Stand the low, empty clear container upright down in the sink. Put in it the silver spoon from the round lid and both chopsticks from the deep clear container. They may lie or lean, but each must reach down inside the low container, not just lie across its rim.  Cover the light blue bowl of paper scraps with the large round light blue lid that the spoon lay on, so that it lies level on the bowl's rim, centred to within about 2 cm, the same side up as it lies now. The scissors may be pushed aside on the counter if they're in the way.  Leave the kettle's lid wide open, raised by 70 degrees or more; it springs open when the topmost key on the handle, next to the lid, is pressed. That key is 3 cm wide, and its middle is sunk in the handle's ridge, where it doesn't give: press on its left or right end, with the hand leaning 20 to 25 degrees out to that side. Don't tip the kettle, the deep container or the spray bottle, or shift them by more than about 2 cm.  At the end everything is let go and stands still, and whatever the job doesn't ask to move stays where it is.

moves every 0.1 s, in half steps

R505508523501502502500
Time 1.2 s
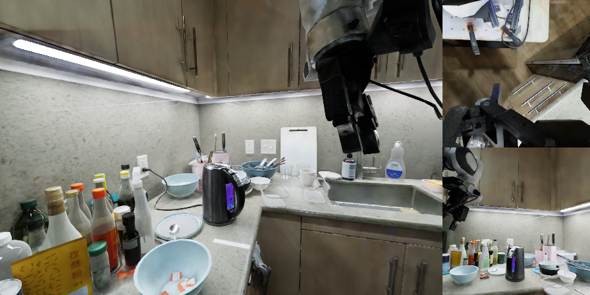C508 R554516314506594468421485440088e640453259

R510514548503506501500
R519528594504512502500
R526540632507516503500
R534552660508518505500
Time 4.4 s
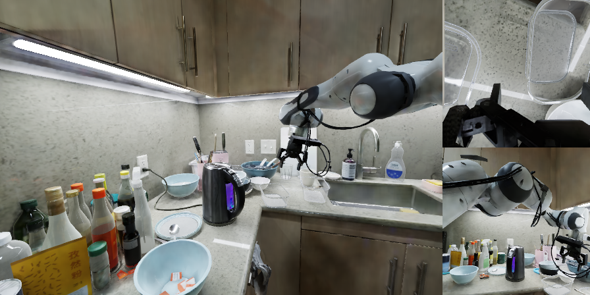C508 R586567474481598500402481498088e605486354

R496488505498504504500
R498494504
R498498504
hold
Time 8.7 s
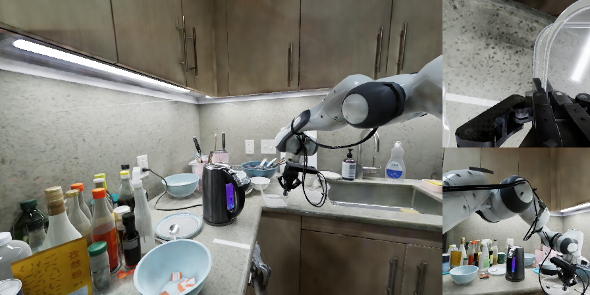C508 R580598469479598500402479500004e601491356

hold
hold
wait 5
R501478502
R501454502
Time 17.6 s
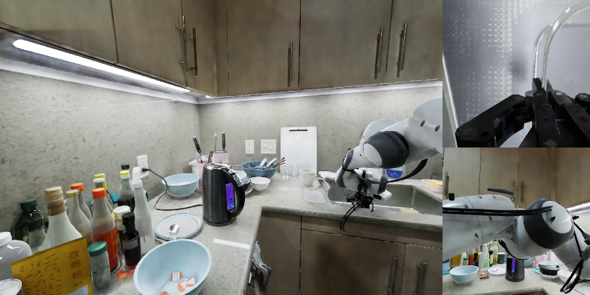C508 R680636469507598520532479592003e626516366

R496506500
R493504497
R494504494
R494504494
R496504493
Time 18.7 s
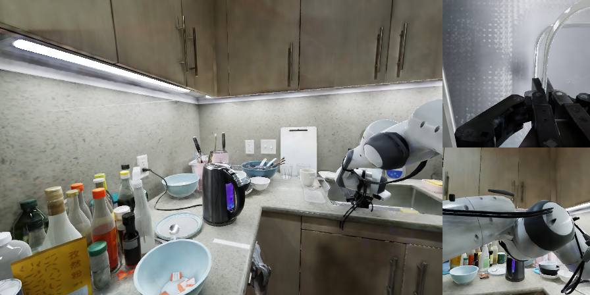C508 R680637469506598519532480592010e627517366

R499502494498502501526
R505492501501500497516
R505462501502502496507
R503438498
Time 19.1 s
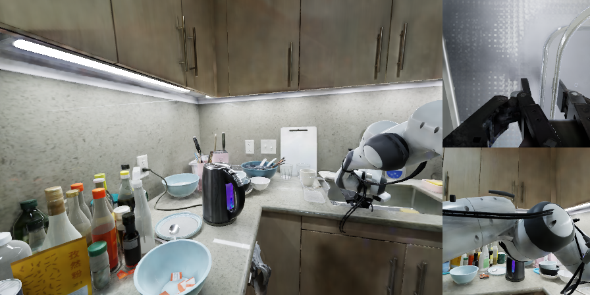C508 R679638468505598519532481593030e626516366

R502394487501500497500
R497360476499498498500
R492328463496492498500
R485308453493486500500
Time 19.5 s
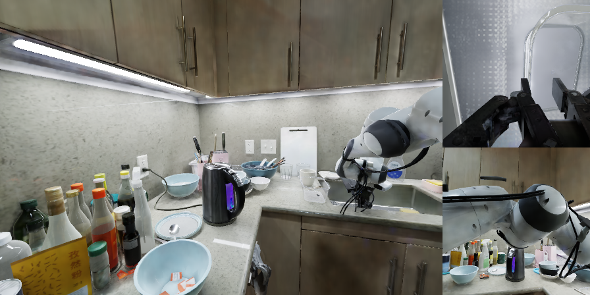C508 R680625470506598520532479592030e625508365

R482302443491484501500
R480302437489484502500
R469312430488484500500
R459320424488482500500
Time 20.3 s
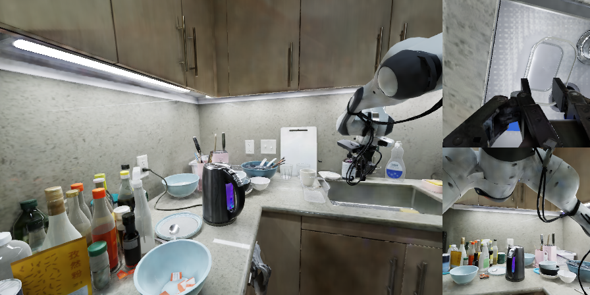C508 R667575458501599514511486598030e617473346

R349436383490444495500
R343450380492444495500
R342458378493446497500
R344460382495446496500
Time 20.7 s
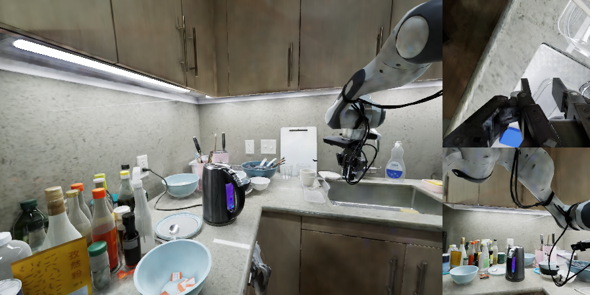C508 R642568445499600508483492598030e612460332

R346460385498448497500
R345458391500448496500
R346458392501448497500
R346458397501448497500
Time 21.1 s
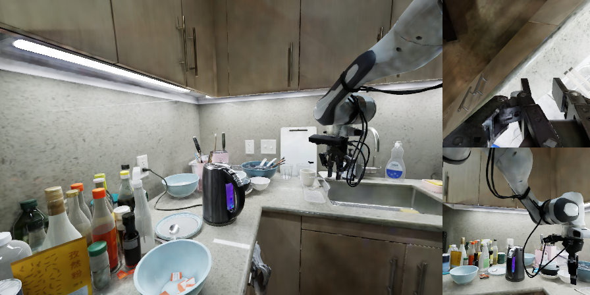C508 R613563428498600504453496588030e612451315

R349460398501448497500
R352462398500448496500
R353466400498446497500
R354470402497444495500
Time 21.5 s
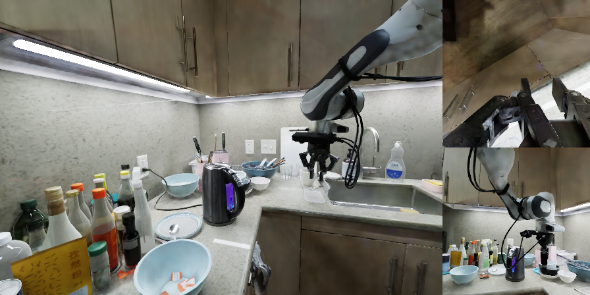C508 R587558414498600501431498572030e614448305

R354478406500444496500
R357482411503446493500
R356490414508452493500
R358492416510458494500
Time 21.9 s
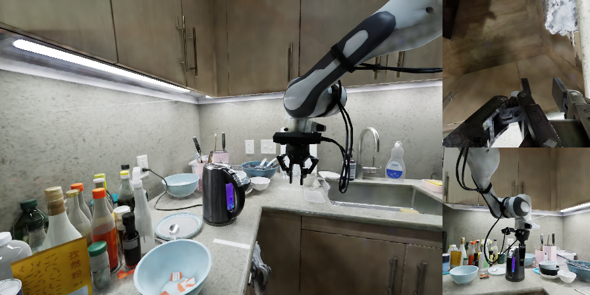C508 R562557399499600499414500550030e613447300

R355498420513460494500
R354502425517462494500
R351508429520464495500
R348514431521464496500
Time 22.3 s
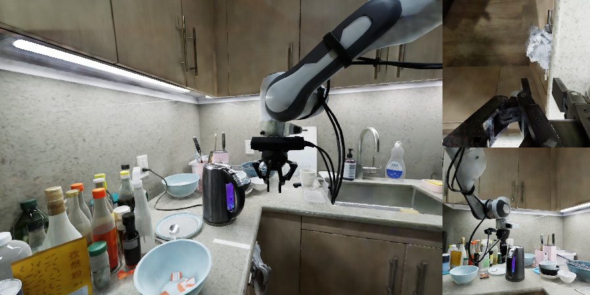C508 R541557387501600503405500532030e610447298

R343522441520462497500
R337528452520460497500
R328536478521458496500
R318540501522458498500
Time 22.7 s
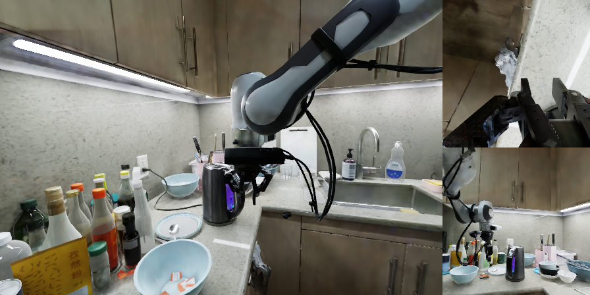C508 R515561373500599511400500506030e601449299

R312548533522464498500
R308554558522470501500
R311558589520476502500
R315562612520478502500
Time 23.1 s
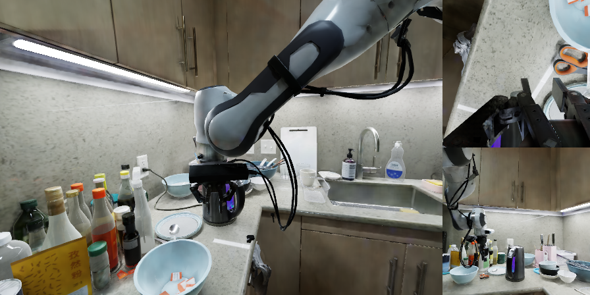C508 R490568376498598518401500490030e585457307

R322564631520478502500
R326566641520478502500
R337560636518478503500
R352554630518480503500
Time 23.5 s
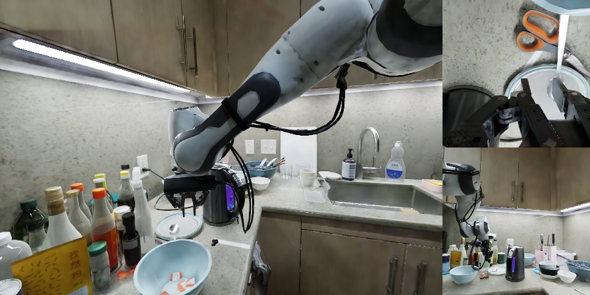C508 R468577391494597524402499479030e568472317

R384540610515484502500
R412528591514488501500
R444512567511494498500
R465500547511496498500
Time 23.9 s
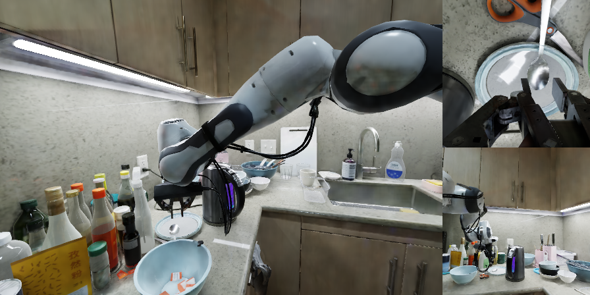C508 R457583400491596526404498474030e560485323

R479492534508498498500
R488488526508498498500
R492490521508498498500
R494492520508500498500
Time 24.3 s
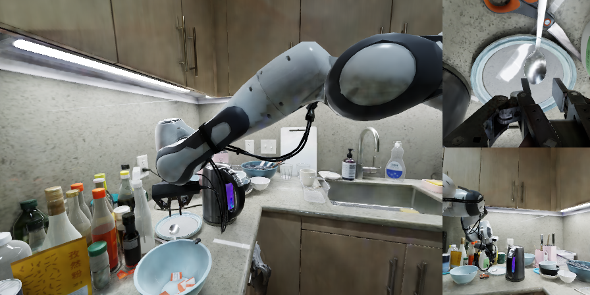C508 R455583402491596527404499473030e559488324

R496496516506500499500
R497498511
R500500507
hold
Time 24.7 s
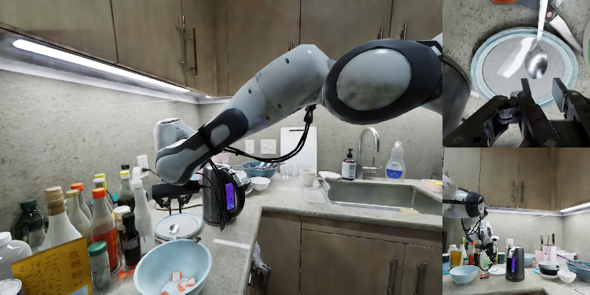C508 R454582404492595529404500472030e558489324

hold
hold
R500498496
R500500496
hold
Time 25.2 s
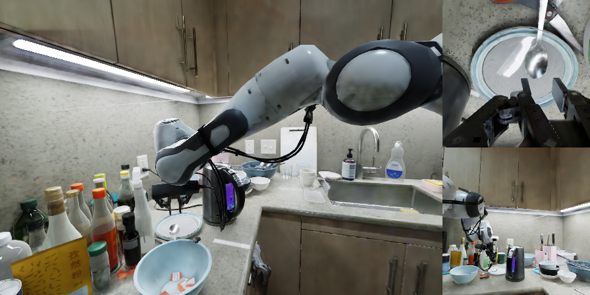C508 R454582404492595530404500472030e558489324

hold
hold
hold
hold
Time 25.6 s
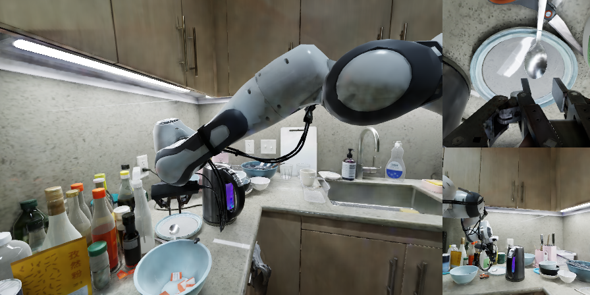C508 R454582404492595530404500473030e558490324

R498522504500500500521
R492544510500500500521
R482580520500500500518
R471608529501500502509
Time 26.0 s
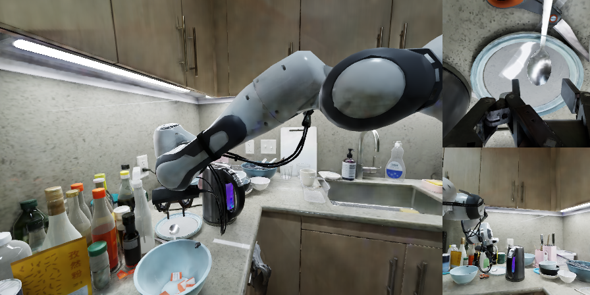C508 R455586404493595529404501473050e557491325

R468608536
R466600537
R470574535501500506500
R472554531501500506500
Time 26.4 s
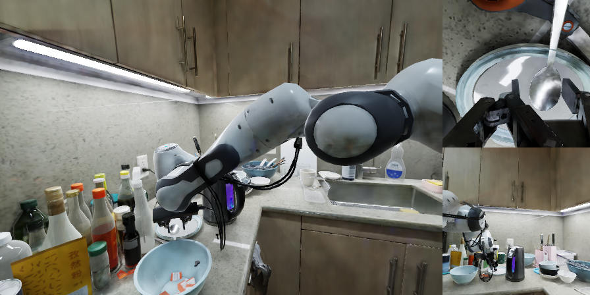C508 R453603408495595529404503474051e553504328

R475528524501500506500
R481512519500498507500
R485502514499498505500
R490502511
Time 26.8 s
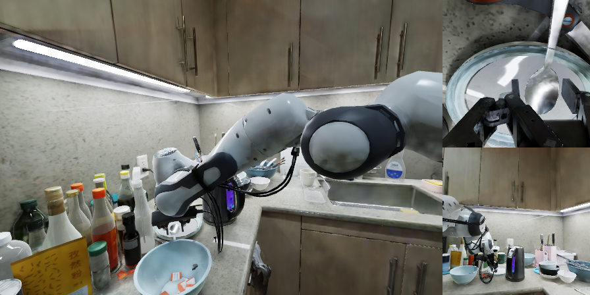C508 R451605409494595530404502474051e552509329

R492502510
R494504509
R496504505
R497504502
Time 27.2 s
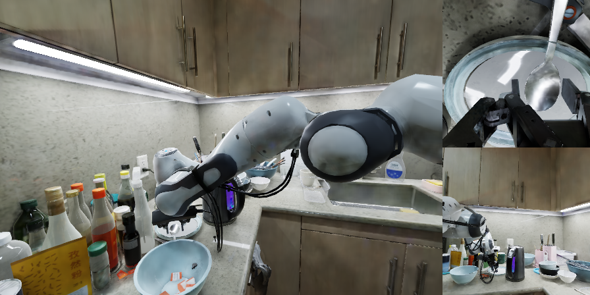C508 R451605411493595531403502474051e552510329

R496502498
R495502496
R497502495
R497500495
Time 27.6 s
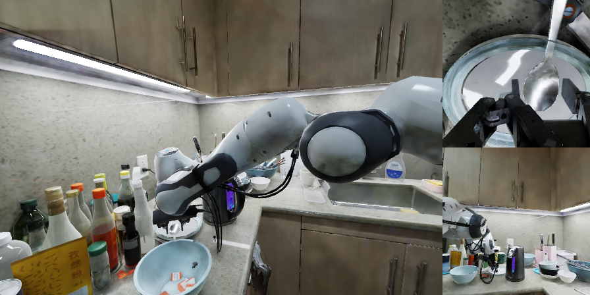C508 R450605411492595529404500473051e553511330

R500500496
hold
hold
hold
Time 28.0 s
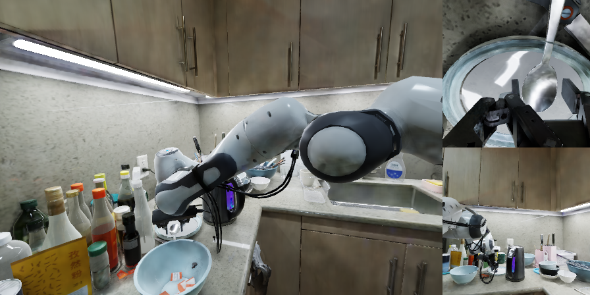C508 R450605411492595529404500473051e553511329

R502500499500502500460
R502500499500502500460
R502502499500502500460
R504504500502502499461
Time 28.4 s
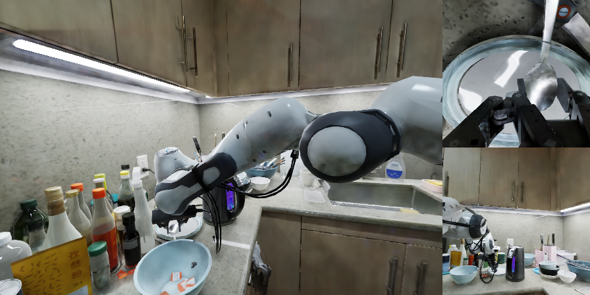C508 R450605411491595529404500473039e552511329

R504504500502502499462
R504504500502502499462
R504504500
R504504500
R504504500
R504504500
R507478500
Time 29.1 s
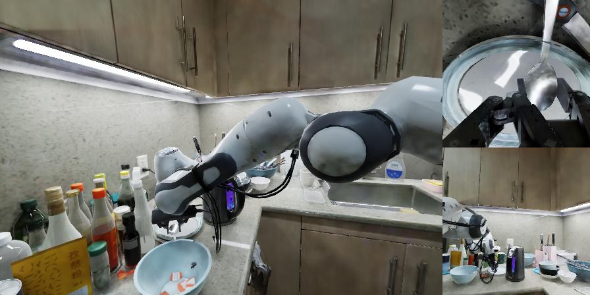C508 R450605411492595529404500473039e553510329

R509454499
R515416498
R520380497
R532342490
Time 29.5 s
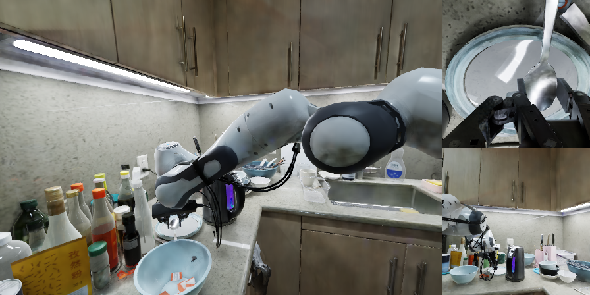C508 R450598412491595531404499474036e554505329

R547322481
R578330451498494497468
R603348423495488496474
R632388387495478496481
